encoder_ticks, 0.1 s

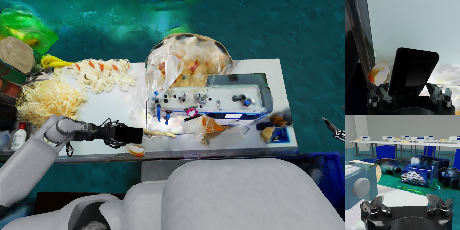R joints -117 45 99 86 51 -6 -73, 303 -580 231, 86 44 -26, 46 -89 1, 88. L joints 115 -8 -62 -119 149 -10 -56, 283 223 54, 7 -61 -79, 100 8 2, 76. Camera 106 29 945, 28 -1 -96, -4 -100 0
721,2563,3179,3026,2632,1981,1215,88,3359,1952,1341,689,3748,1933,1406,76

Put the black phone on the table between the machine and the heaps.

721,2563,3179,3026,2632,1981,1215,88,3356,1968,1346,716,3740,1952,1408,60
